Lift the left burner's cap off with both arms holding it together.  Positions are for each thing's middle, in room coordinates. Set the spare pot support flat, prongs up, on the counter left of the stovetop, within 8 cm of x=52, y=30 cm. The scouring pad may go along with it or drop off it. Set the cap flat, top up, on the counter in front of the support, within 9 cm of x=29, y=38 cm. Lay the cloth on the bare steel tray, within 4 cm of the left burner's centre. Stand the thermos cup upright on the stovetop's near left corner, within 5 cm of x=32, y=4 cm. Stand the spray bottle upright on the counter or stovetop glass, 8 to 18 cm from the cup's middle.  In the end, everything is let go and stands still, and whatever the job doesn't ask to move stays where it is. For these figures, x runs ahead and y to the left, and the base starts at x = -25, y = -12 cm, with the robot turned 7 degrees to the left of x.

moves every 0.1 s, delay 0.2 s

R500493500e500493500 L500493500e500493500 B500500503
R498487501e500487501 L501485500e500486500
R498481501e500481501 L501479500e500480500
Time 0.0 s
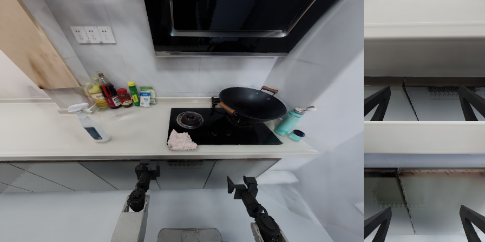C542 R576654305499537593600500501089e571629146 L451654326498536593600502502089e458643167 E500542

R498479501e500478501 L501477500e500478500
R498478501e500478501 L501476500e501478500
R499477501e500478501 L501476501e501478501
R499478501e500478501 L501474501e500478501
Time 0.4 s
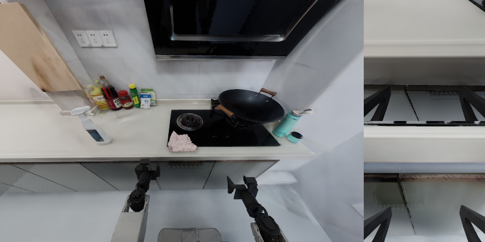C542 R575653303499537593600500501089e569629144 L451655325498537593600502501089e457643166 E500542

R498478501e500478501 L501471502e500478501
R498478501e500478501 L501470503e500478501
R498478501e500478501 L501471502e500478502
R499477501e500478501 L501471502e500478501
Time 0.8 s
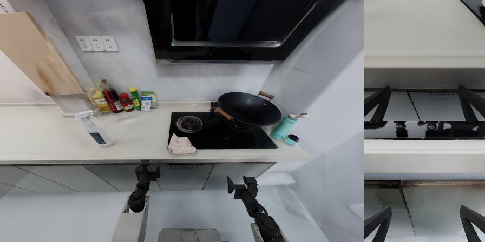C541 R573653302500537593600500500089e566629142 L449655324499538593600502500089e454642165 E500542

R498477501e500478501 L501471503e501478502
R498478501e500478501 L501471503e501478502
R498478501e500478501 L501471502e500478502
R499478501e500478501 L501472502e500478501
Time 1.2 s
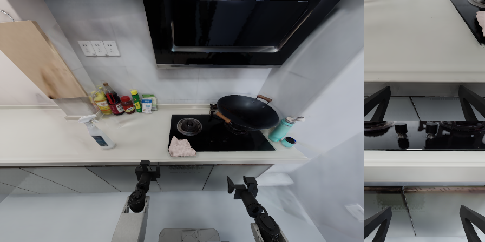C542 R579649305499537593600500502089e575625146 L455651325497537593600502502089e463638166 E500542

R499478501e500478501 L501475501e500477501
R498477500e500477500 L501476501e501477501
R498477501e500478500 L501476501e500478501
R499477501e500478501 L501475501e500478500
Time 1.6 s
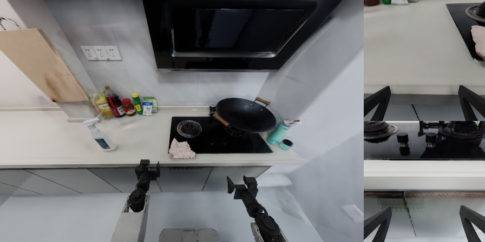C542 R579653305498537593600500502089e576629145 L454654324496536593600502503089e464643166 E500542

R499478501e500478501 L501475501e500478500
R499478500e500478500 L501476500e501477500
R499477500e500478500 L501476500e501477500
R499477501e500478501 L501476500e500477500
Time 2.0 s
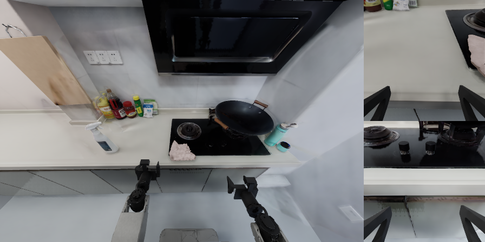C542 R578653303498537593600500502089e574629144 L454654324497536593600502502089e462642165 E500542

R499478501e500478501 L501476501e500477501
R498478501e500478501 L501476501e500477500
R498477501e500478500 L501476500e500478500
R499477500e500478500 L501476500e500478500
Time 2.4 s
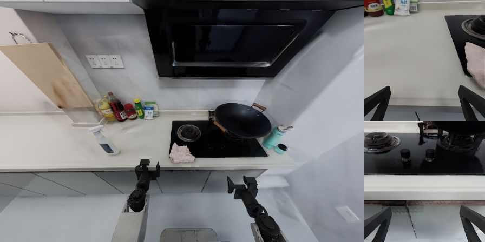C542 R571652303500537593600500500089e564628144 L447653326499536593600502500089e452642167 E500542

R499477500e500478500 L501477500e501478500
R499478501e500478501 L501476500e501477500
R499478501e500478501 L501476500e500477500
R499484501e500484501 L501482501e500483501
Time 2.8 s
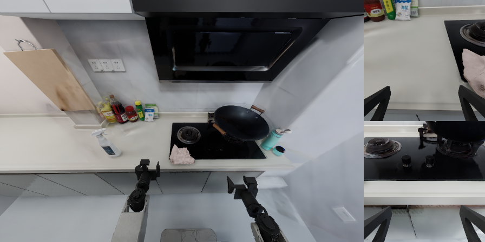C543 R578654300499537593600500501089e573630141 L453655321497536593600502502089e461644162 E500542

R499490501e500491500 L501490501e500491501
R499497500e500496500 L501495500e500496500
Re500498500 L501497500e500497500
Re499498500 L501498500e501498500
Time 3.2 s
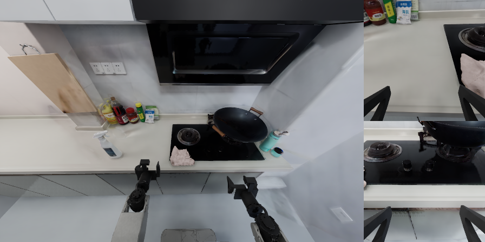C543 R577657302499537593600500501089e572633143 L453658323498536593600502502089e460647165 E500542

R499499501e500498501 L501497501e501498500
R499498501 L501498500
R499498500 L500498500
L500498500
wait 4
B505500499
B510500499
B515500500
B518499500
B519499499
B520499499
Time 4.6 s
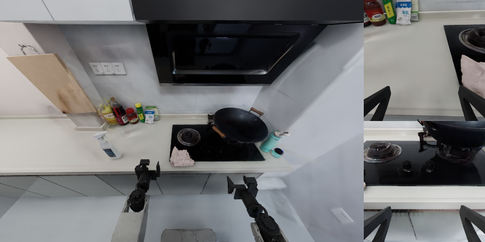C543 R577657304499537593600500501089e572633145 L453658325498536593600502502089e460647166 E500542

B520499499
B520499500
B520499500
B520499500
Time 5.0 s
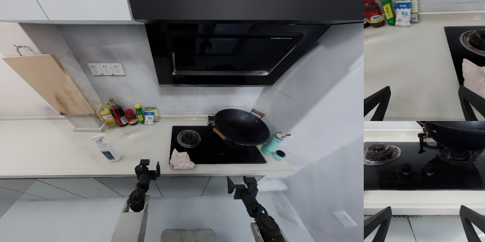C542 R576654310499537593600500501089e572629150 L451654331497536593600502502089e459643172 E500542

B520498499
B520498499
B520498500
B519498500
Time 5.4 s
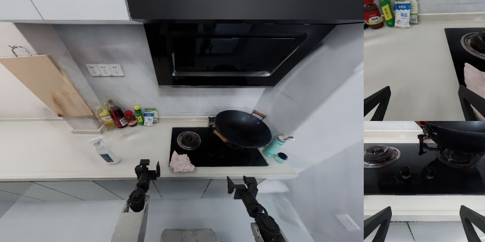C542 R576654307499537593600500501089e571630147 L452654328498536593600502501089e458643170 E500542

B519498499
B519498499
B520498499
B520498499
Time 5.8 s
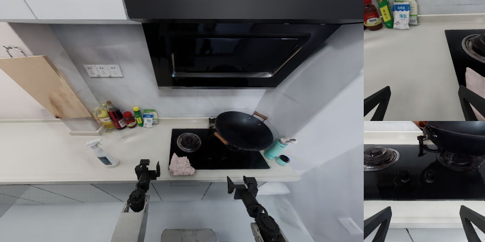C542 R575656308497537593600500503089e573632149 L451656328496536593600502503089e460645169 E500542

B520499500
B520499500
B520499499
B520498499
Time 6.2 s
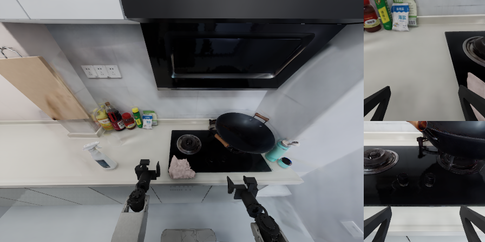C542 R575655306500537593600500500089e569631146 L451655328499536593600502501089e456644169 E500542

B520498499
B520498499
B519498499
B519498499
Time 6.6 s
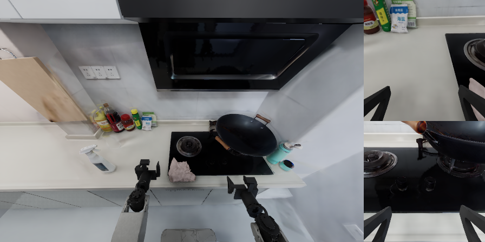C542 R576656308499537593600500501089e572632149 L452656329498536593600502502089e459645170 E500542

B519498499
B520498499
B520498499
B520498499
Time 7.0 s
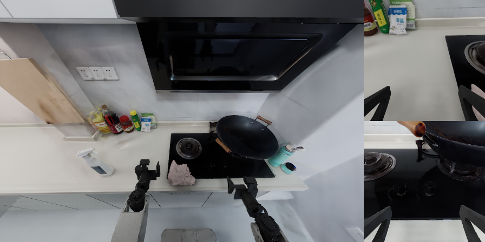C542 R581659306498537593600500502089e578635146 L456660325497536593600502503089e465649167 E500542

B520499500
B520499500
B520499499
B520498499
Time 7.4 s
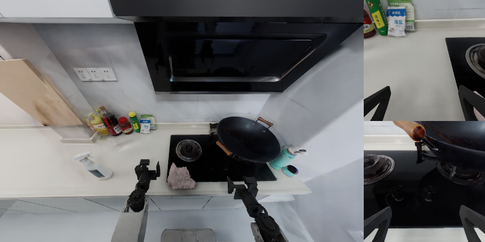C542 R576656305499537593600500501089e571632146 L452656327498536593600502501089e458645168 E500542

B520498499
B520498499
B520498499
B520498499
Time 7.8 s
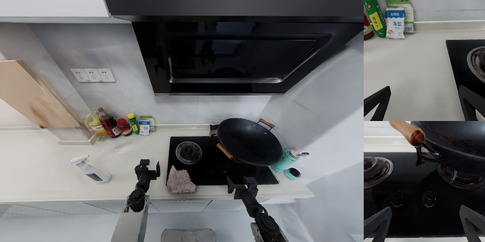C542 R573657305499537593600500501089e568633146 L448658326498536593600502502089e456647167 E500542

B519498499
B514499500
B509499500
B505499500
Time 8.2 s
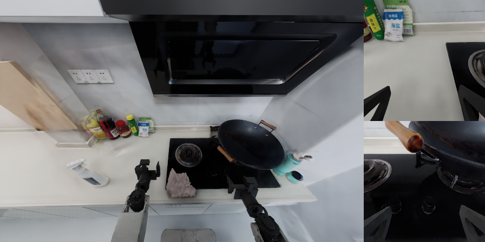C541 R577654306500537593600500500089e572630147 L453654329498536593600502501089e459643169 E500542

hold
hold
hold
hold
